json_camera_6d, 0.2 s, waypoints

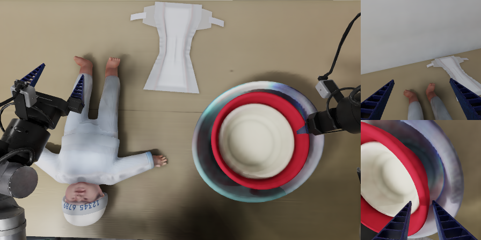R 350 29 824, -30 18 94, 94 -11 32, 40. L -298 -120 739, 27 -89 37, 96 28 -4, 103. Camera 970, -1 -14 -99
{"right": {"position": [0.350, 0.029, 0.824], "rotation": [-0.160, -0.978, 0.133, 0.941, -0.111, 0.319], "gripper": 0.040}, "left": {"position": [-0.298, -0.120, 0.739], "rotation": [0.071, -0.366, -0.928, 0.959, 0.280, -0.038], "gripper": 0.103}}

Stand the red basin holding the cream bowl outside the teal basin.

{"right": {"position": [0.343, 0.038, 0.853], "rotation": [-0.159, -0.977, 0.140, 0.942, -0.108, 0.318], "gripper": 0.035}, "left": {"position": [-0.298, -0.120, 0.739], "rotation": [0.071, -0.366, -0.928, 0.959, 0.280, -0.038], "gripper": 0.103}}
